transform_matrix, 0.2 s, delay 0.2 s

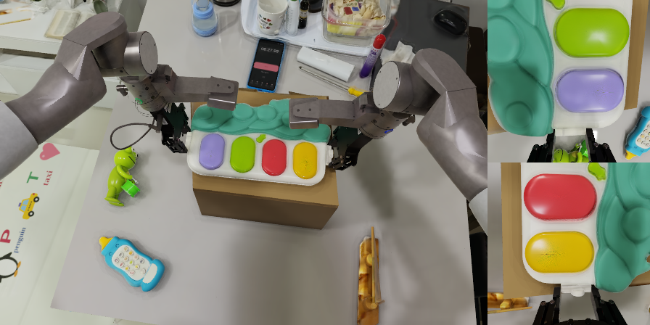R 513 -155 208, 2 21 -98, 100 7 4, 38. L 503 148 208, -4 -21 -98, -100 -6 5, 38. Camera 161 -24 927, 39 6 -92, 14 -99 0
right matrix: -0.071 0.997 0.022 0.513 0.976 0.065 0.207 -0.155 0.205 0.036 -0.978 0.208; gripper: 0.038
left matrix: 0.065 -0.997 -0.037 0.503 -0.977 -0.056 -0.207 0.148 0.205 0.049 -0.978 0.208; gripper: 0.038

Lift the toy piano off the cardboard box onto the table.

right matrix: -0.072 0.997 0.023 0.466 0.976 0.065 0.206 -0.157 0.204 0.038 -0.978 0.242; gripper: 0.000
left matrix: 0.057 -0.998 -0.039 0.458 -0.977 -0.048 -0.209 0.143 0.206 0.050 -0.977 0.241; gripper: 0.000
